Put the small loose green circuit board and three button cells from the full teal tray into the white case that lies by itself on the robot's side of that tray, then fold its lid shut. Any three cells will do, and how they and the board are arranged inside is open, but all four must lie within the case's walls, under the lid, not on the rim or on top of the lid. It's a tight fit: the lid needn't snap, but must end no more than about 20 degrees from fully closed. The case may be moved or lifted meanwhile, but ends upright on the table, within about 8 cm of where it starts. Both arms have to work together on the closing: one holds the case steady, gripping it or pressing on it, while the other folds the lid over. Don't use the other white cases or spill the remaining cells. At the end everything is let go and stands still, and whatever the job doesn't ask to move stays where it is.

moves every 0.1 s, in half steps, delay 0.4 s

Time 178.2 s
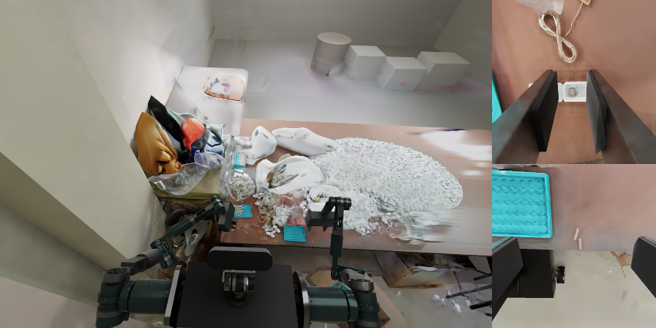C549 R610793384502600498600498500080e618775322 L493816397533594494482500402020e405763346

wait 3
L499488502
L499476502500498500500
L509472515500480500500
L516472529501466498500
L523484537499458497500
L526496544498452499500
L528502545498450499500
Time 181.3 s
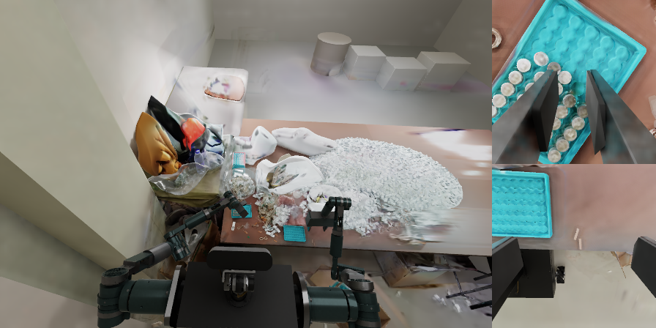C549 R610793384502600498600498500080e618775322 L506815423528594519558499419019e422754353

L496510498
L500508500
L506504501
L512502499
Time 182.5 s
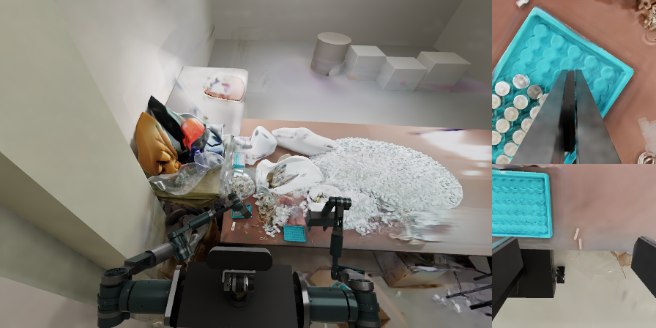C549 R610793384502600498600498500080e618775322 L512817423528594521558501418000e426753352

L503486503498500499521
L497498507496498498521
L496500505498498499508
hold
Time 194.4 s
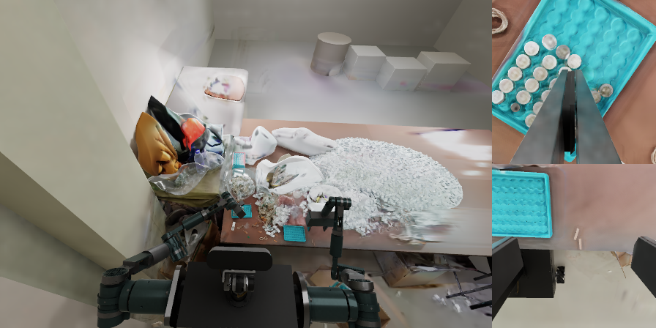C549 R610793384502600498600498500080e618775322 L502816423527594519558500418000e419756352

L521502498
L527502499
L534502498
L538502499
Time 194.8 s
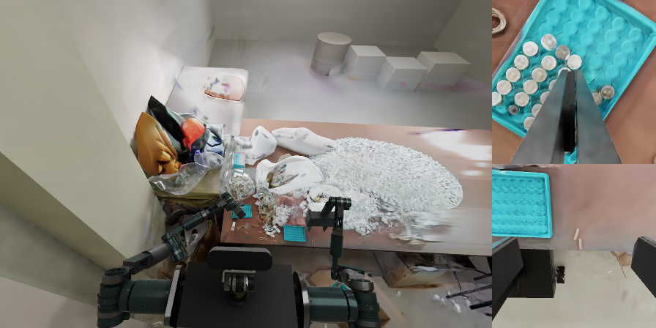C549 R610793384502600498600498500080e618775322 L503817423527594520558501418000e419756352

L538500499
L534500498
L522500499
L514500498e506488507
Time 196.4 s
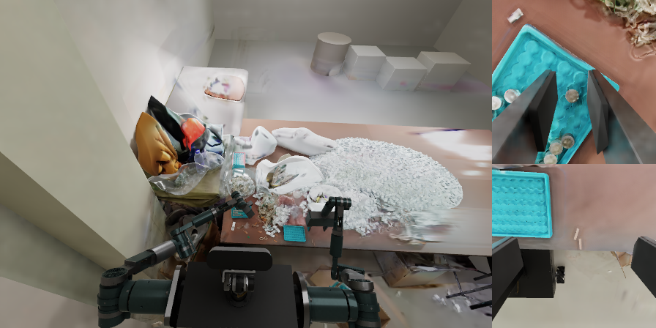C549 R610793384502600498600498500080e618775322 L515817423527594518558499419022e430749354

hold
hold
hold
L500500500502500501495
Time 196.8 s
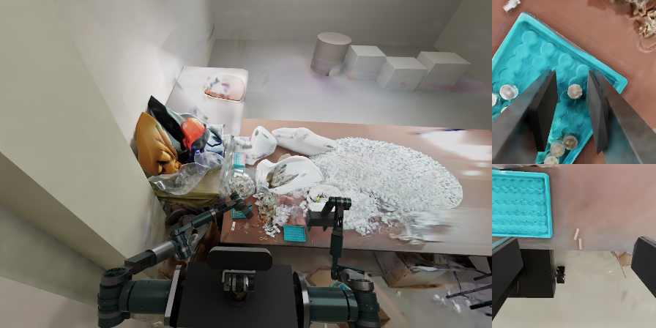C549 R610793384502600498600498500080e618775322 L514818422527594519558499418022e428750354

L499500502502500501495
L500500500500500500492
L500500500500500500492
L500500500500500500494
L500500500500500500495
L502500501500500500495
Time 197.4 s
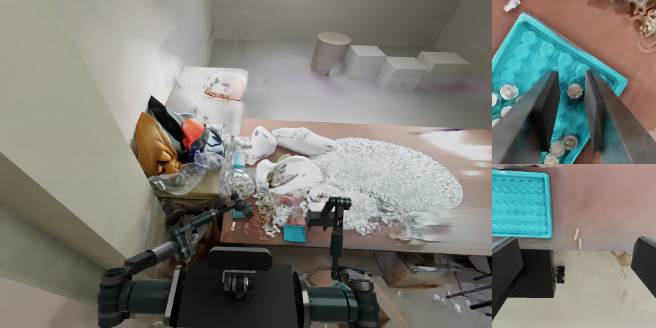C549 R610793384502600498600498500080e618775322 L514818422527594519558500418016e428751354

L500500500500500500495
L500500500500500500495
R488502501502498501495 L500500500500500500506
R476504500504496502495
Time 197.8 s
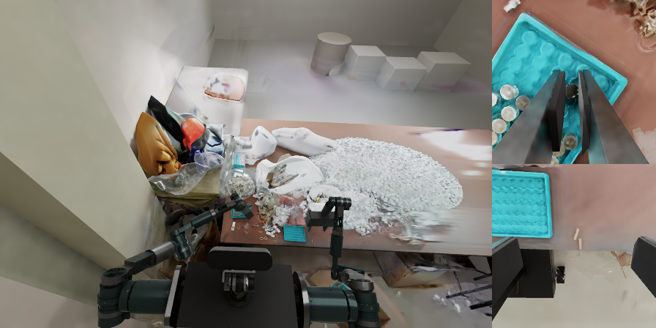C549 R610793384502600498600498500080e618775322 L514818422527594519558500418009e428751354

R451508498507488503492 L500488500
R433510499509482504492 L500476500
R406510500513476506492 L492470488503518499500
R384510499518470508492 L485468476503534499500
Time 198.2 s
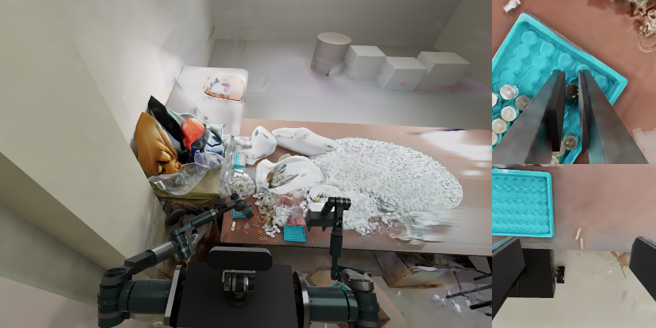C549 R609793384502600498600498501077e617775321 L514818422527594519558500418009e428751354

R373512496519466511492e474514469 L469484462503546499500
R370512497519466511493e481512474 L457496453504556500500
R373514496520466509500 L455502449506560501500
R366514496520464509500 L455504447506560501500
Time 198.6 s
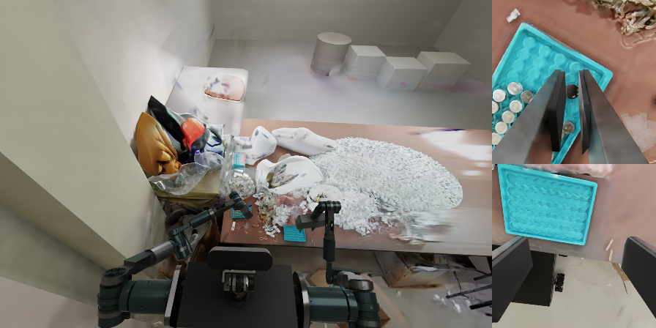C549 R593795384498600507599501516064e611778317 L513814420529594517550500413009e425751354

R368518496520464509500 L457504448504558500500e460524482
R367522494520464509500 L455504447504560500500e468526479
R374528493518466508500e492504483 L460504447503538499500
R372530492520466509500e497502488 L458504451500516500500
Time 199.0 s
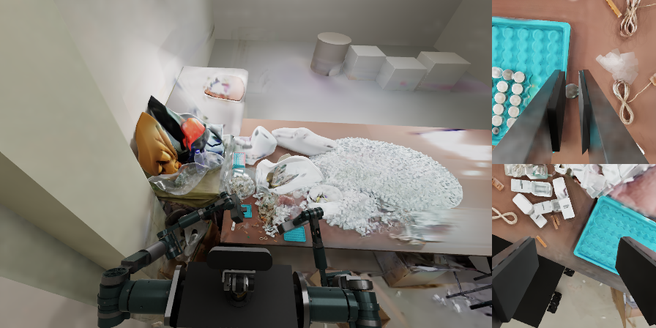C549 R564797385487597521591503541056e605781311 L505812410535593507509504400009e412754354

R391530493515476506500 L470506465500506500500
R403530492507484503500 L480504476e494530469
R417524494502492501500 L490508487497494503500e515530472
R433518494 L500514496492486503500
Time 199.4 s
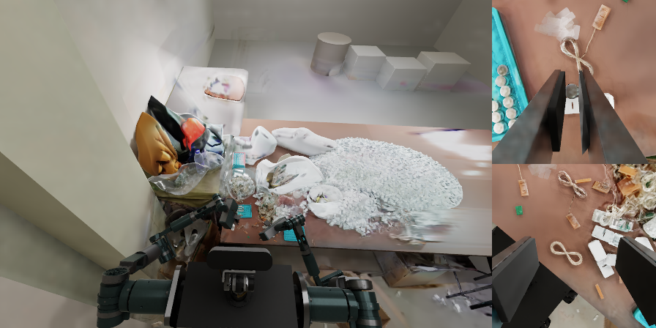C549 R536802385473591531577500564056e600782306 L496812399536593497474506404009e404759350

R453512497 L498514499493488501500
R470508498 L498512499495490502500
R489512500e507498505 L498510499497492503500
R504518500e517502501 L498506499e513508490
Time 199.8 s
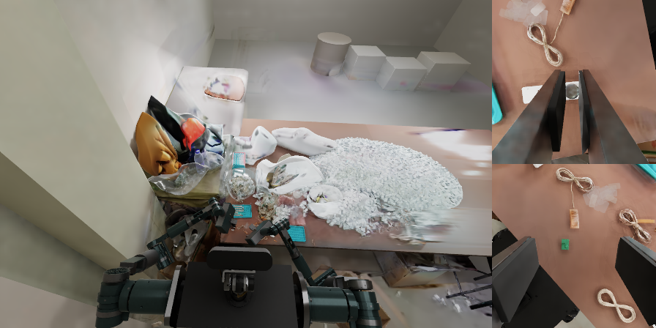C549 R517809383469589533570498572056e595782305 L493814394535594495475504403009e402764346

R509518500498502499500 Le510508491
R507514499
R505510498
R504508500
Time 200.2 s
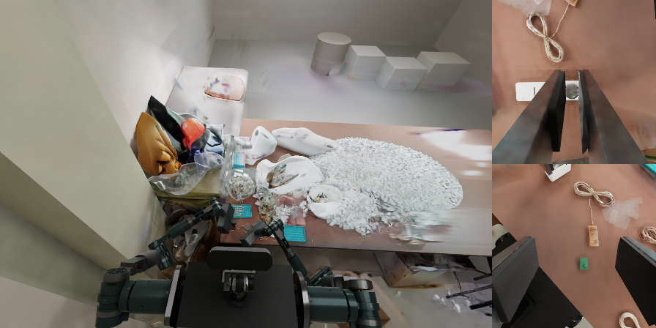C549 R512811383468589533570499572056e591781306 L492816394533594495482501402009e403764345

R502504501
hold
hold
hold
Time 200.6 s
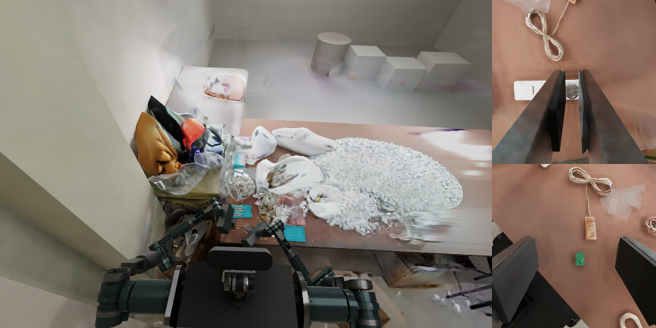C549 R513814383469589532570499571056e593782305 L492816394534594495482501402009e404765344

R494512504502498501495 L500500500498500499514
R490522509502498501495 L500500500498498499509
R498522504500500500492
R504516500498500499492
R505512498498500499492
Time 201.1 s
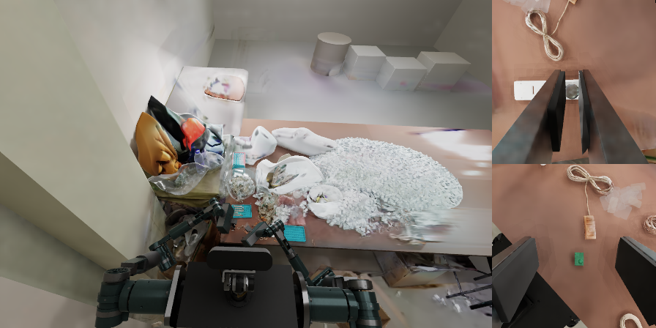C549 R513814384469589533570499571055e593782305 L492816394534594494482501402013e404765344

R507512499497502501492
R504508500499502502492
R502502501500500500492
R501500498501500498492
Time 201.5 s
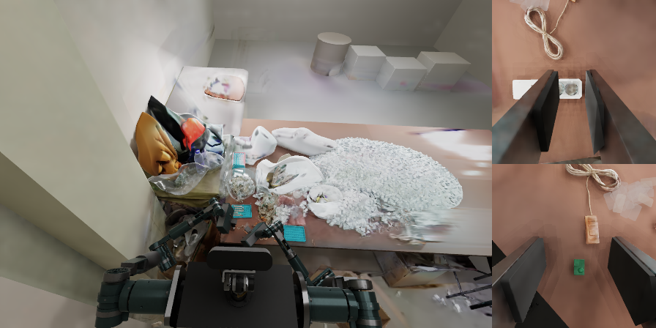C549 R513818384468589532570499571043e594782304 L492816394534594494483500402019e404765344

R500500500500500500492
R500500500500500500492
R500500500500500500495
hold
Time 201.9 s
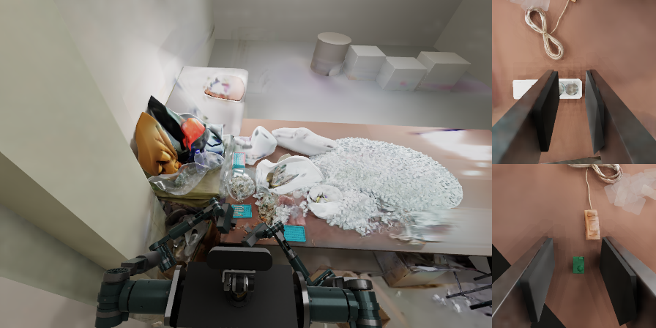C549 R513819384468589532571500571031e594782304 L492816394534594494483500402019e404765344

hold
hold
L502490501498492504522
L502480501498484505522
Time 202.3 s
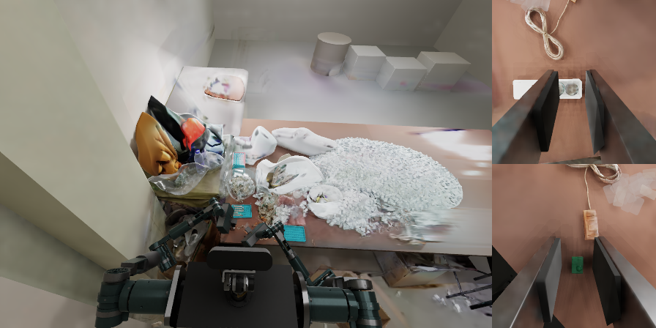C549 R513819384468589532571500571022e594782304 L492816394534594494483500402019e404765344

L502478505494462508505
L502480510488442512500
L506488511487438514500
L504492515487438514500
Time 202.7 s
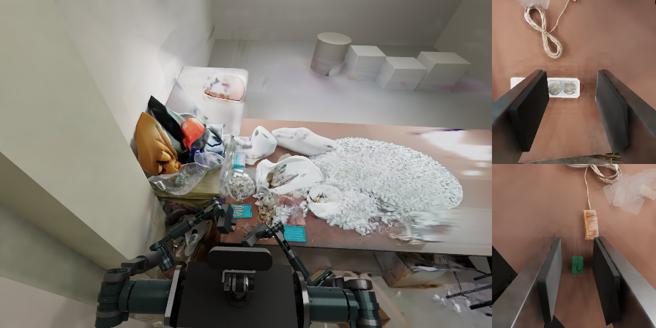C549 R513819384468589532571500571022e594782304 L492816394532595494488498401038e405765344

L504496515487438514500
L503498517487436514500e534478517
L504500515487438514500e527472523
L501502518488438517500
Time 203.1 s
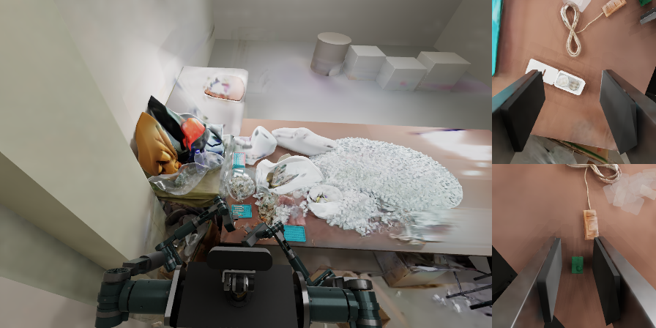C549 R513819384468589532571500571022e594782304 L492812396524597498530491405041e412765344

L502502516488438517500
L502502516487436514500e533464523
L502504514487436514500e525458528
L497506516488438517500
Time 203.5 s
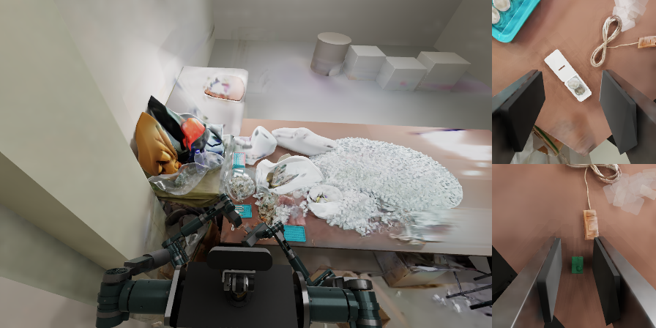C549 R513819384468589532571500571022e594782304 L492813400513599498573489432041e420761347

L501516512490448513500
L503526508491460509500
L503524503496480505500e496476520
L502520501e480482522
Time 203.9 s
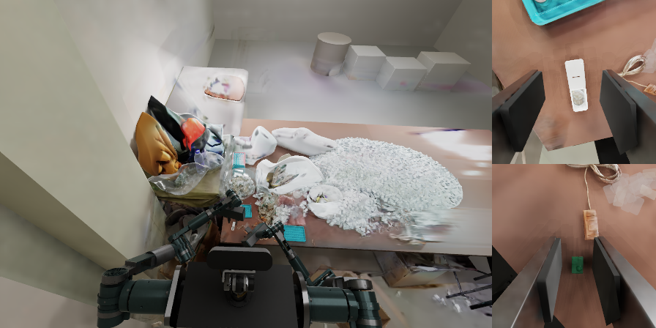C549 R513819384468589532571500571022e594782304 L492814403503600492597495476041e428754351

L487510505
L484502502
L483500503
L485500504e475494511
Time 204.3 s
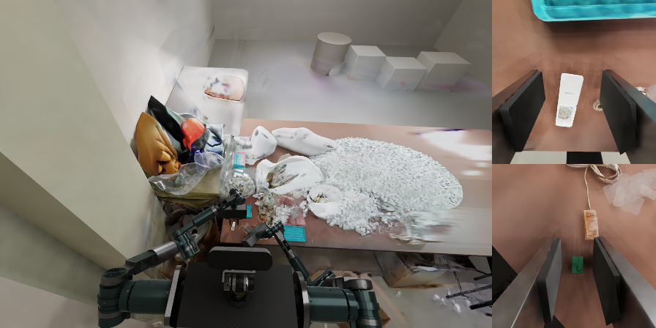C549 R513819384468589532571500571022e594782304 L493819404500599487600500500041e432749353

L488500503e476492514
L488500503
L499488502
L506478501
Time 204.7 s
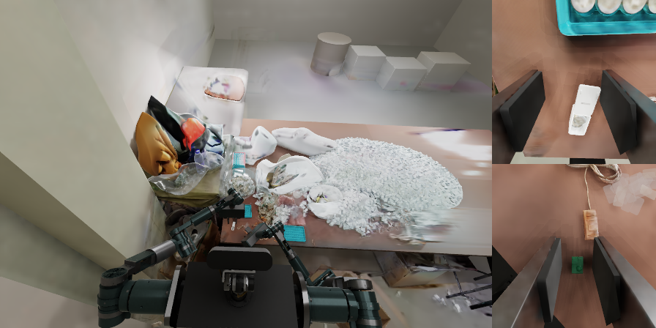C549 R513819384468589532571500571022e594782304 L490820404499599487600501500041e429749355

L503472517500500500495
L503470532500500500495
L507490525501500498492
L508510512501500498492e507482510
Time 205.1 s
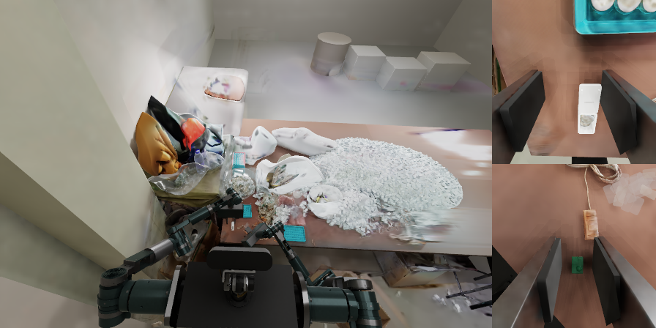C549 R513819384468589532571500571022e594782304 L488818405499599487600501500041e426747356

L505514504500500500492e503484508
L503510503499500502494
L501504503
hold
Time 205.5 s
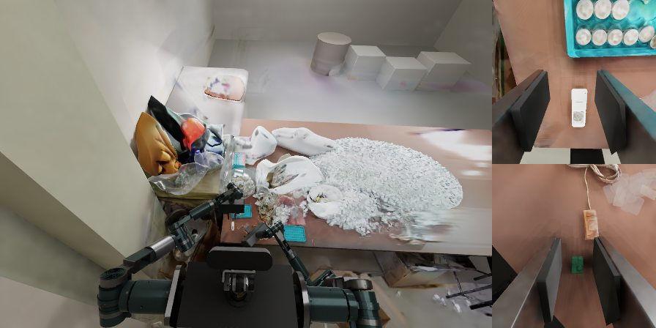C549 R513819384468589532571500571022e594782304 L490814409500599487600500500032e429743359

hold
hold
hold
R500502500
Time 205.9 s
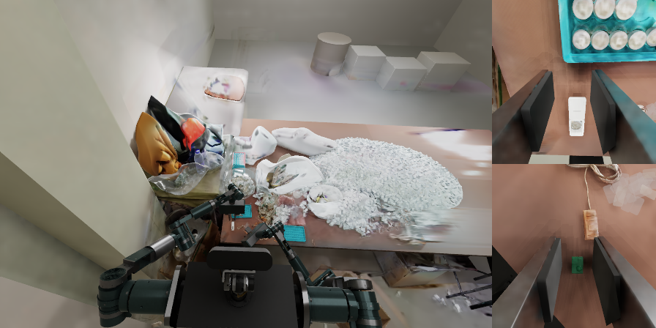C549 R513819384468589532571500571022e594782304 L490817410499599487600501501026e429741359

hold
R500502500
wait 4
R500500500500500500495
R500498500500500500495
R500500500500500500492
R500500500500500500492
R500500500500500500494
R500500500500500500495
R500498500500500500495
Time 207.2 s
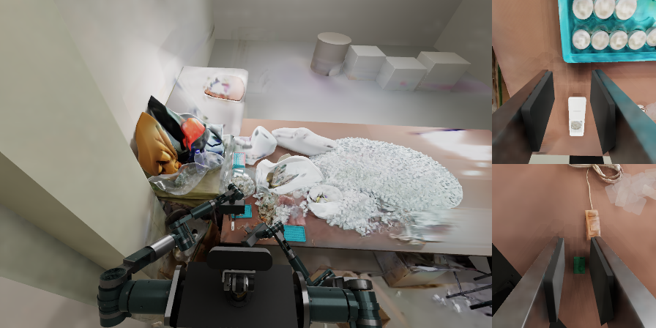C549 R513819384468589532571500571015e594782304 L490817410499599487600501501026e429741359

R500500500500500500495
R500500500500500500495
R500500500500500500506
hold
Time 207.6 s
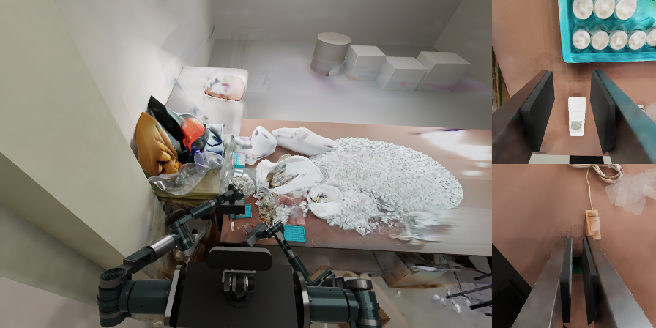C549 R513819384468589532571500571007e594782304 L490817410499599487600501501026e429741359

hold
R500490500
R500480500
R489470506499518502500
R479464513501536503500
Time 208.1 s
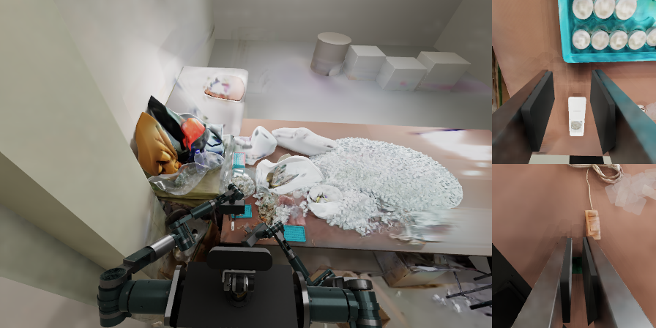C549 R513819384468589532571500571007e594782304 L490817410499599487600501501026e429741359

R463474519500546504500
R451484522499554506500
R446490522499554506500e426476513
R446492524499554506500e435470528
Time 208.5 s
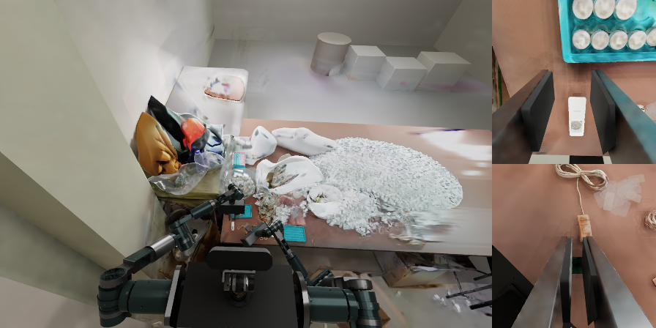C549 R513815385472589535577500563007e590782304 L490817410499599487600501501026e429741359

R448492528500554504500
R449496526500554504500
R446492524498536504500e446456544
R448494523498516504500e491458584
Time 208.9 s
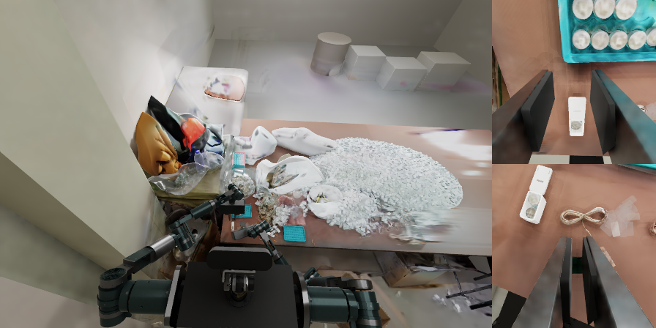C549 R504813390485589544596503527007e574778304 L490817410499599487600501501026e429741359

R465492524502506501500
R481494518
R492506503500496496500e512484538
R503512497500492491500e521490536
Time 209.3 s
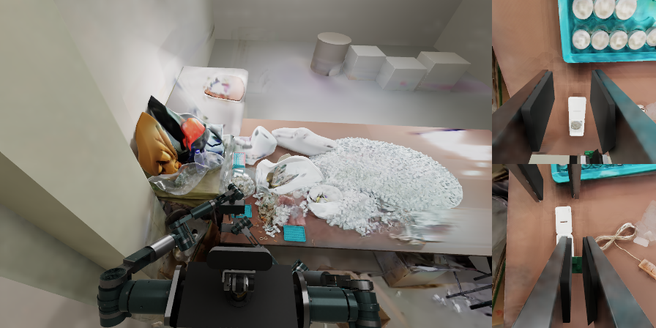C549 R492812396497588547600507494007e561770310 L490817410499599487600501501026e429741359

R505512498499492493500
R503512497498494495500
R503508497498496495500
R503504499499496497500e516490529
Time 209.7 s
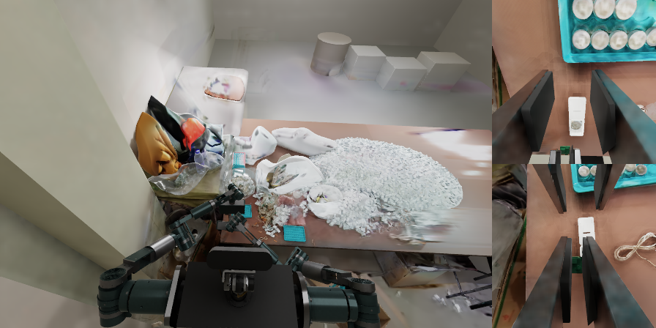C549 R489812398498588547600505495007e562765320 L490817410499599487600501501026e429741359

Re516492527
hold
hold
hold
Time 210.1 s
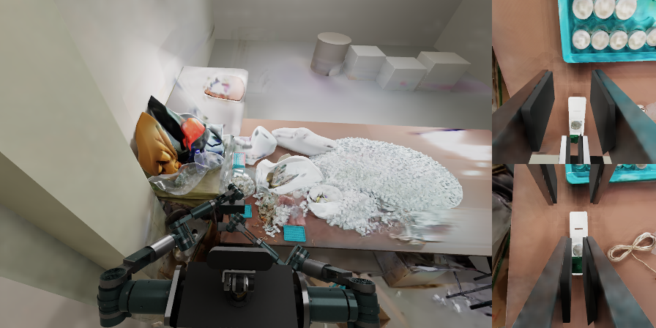C549 R490814397500589545600501499007e563765323 L490817410499599487600501501026e429741359

hold
hold
R496500498502508505500
R494500499504516511500
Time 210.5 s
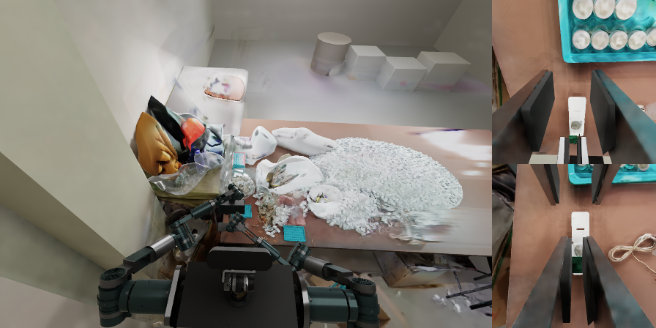C549 R490814397500589546600500500007e565764325 L490817410499599487600501501026e429741359

R495502498501510507500
Re505496509
R504502500499496497500e511492520
R508504501499490493500
R508506501499490493500
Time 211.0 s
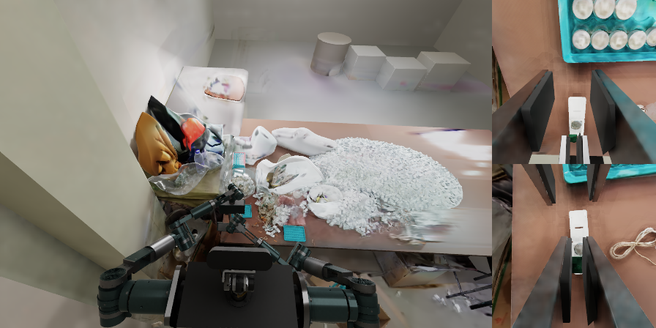C549 R490815397500588547600504493007e565764325 L490817410499599487600501501026e429741359

R507506499499492493500
R504504500e508492517
Re509492515
hold
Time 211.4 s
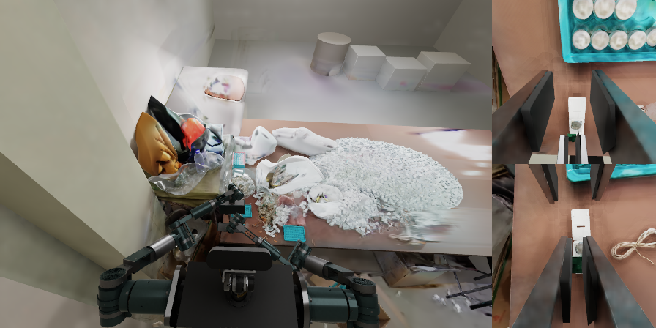C549 R490815397499589546600502497007e566763327 L490817410499599487600501501026e429741359

hold
hold
R500500500500500500520
R500500500500500500520
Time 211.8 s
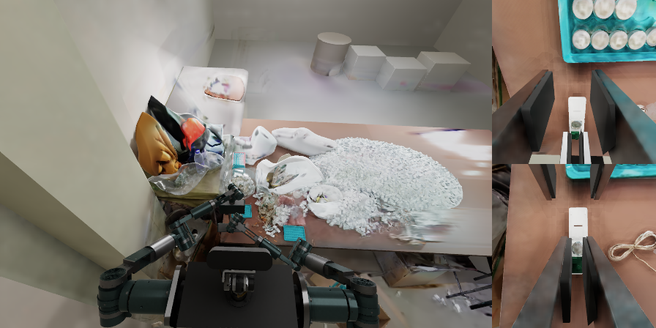C549 R490816397500589546600500500007e568762329 L490817410499599487600501501026e429741359

R500500500500500500506
hold
hold
hold
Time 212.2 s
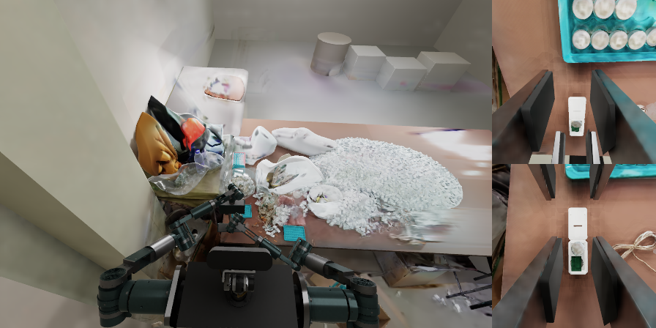C549 R490816397500589546600500500023e568762329 L490817410499599487600501501026e429741359

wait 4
R499504487499504502500
R501510474498510504500
R500514470500510504500
R501512474501508503500
R500506485e507498505
R500502496e505494513
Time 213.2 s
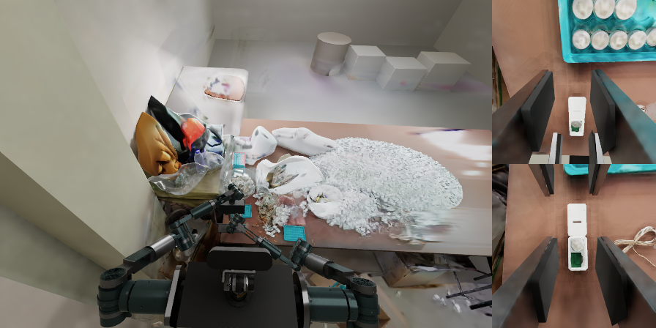C549 R491816395501589545600501497026e568763328 L490817410499599487600501501026e429741359

R500502504501494498500
R498506504500490496500
R501506503500490496500
R501504503501492498500
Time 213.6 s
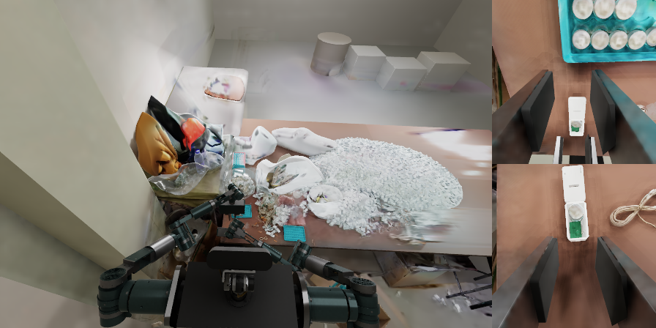C549 R490818391501589545600502493026e568764327 L490817410499599487600501501026e429741359

Re508494512
Re505492513
hold
hold
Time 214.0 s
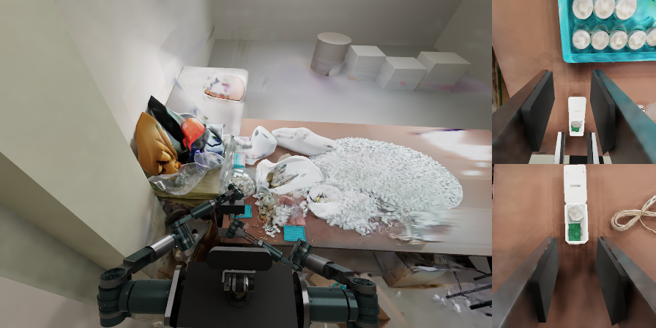C549 R491819391501589545600500498026e569764328 L490817410499599487600501501026e429741359

hold
hold
R500500500500500500495 L501510498500502500495
R500500500500500500495 L500518496498502499495
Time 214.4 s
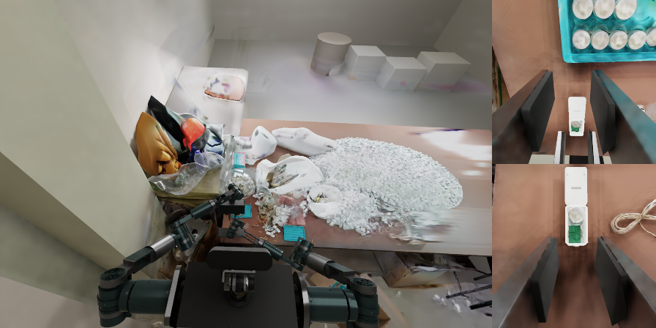C549 R491819391501589546600499500026e570763330 L490817410499599487600501501026e429741359

R500500500500500500494 L499518493497500501494
R500500500500500500494 L499518493497500501494
R500500500500500500494e503492512 L504510500500500500494
R500500500500500500494e504490515 L506500507503500499494
R501500503500500500495 L506496507503500499494
R500502500500500500495 L506496507502498501495
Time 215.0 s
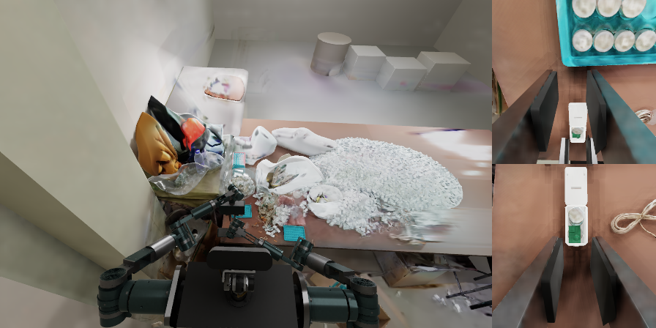C549 R491819391501589546600499500018e571763330 L490819409499599486600501500019e430741359

R500500500500500500495 L503498503502498501495
R500500500500500500495 L501498503500500500495
R500500500500500500507 L499500502500500500495
hold
